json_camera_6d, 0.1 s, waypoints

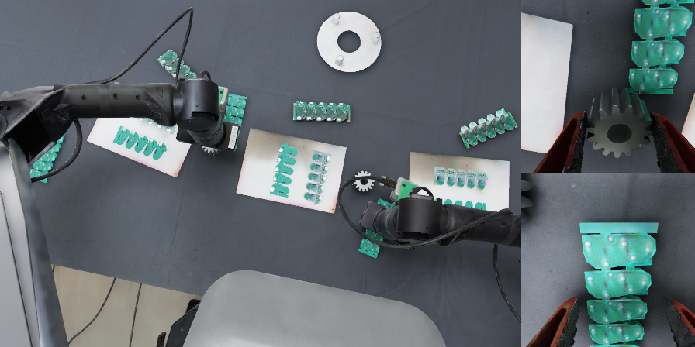R 239 109 898, 1 15 99, 91 41 -7, 54. L -98 -60 895, -1 16 99, 98 19 -2, 42. Camera 919, 0 -15 -99
{"right": {"position": [0.239, 0.109, 0.898], "rotation": [0.417, -0.899, 0.133, 0.909, 0.411, -0.072], "gripper": 0.054}, "left": {"position": [-0.098, -0.060, 0.895], "rotation": [0.187, -0.969, 0.161, 0.982, 0.187, -0.019], "gripper": 0.042}}

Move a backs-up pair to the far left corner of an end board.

{"right": {"position": [0.238, 0.109, 0.900], "rotation": [0.410, -0.902, 0.137, 0.912, 0.405, -0.066], "gripper": 0.051}, "left": {"position": [-0.060, -0.115, 0.897], "rotation": [0.184, -0.971, 0.152, 0.983, 0.180, -0.035], "gripper": 0.030}}
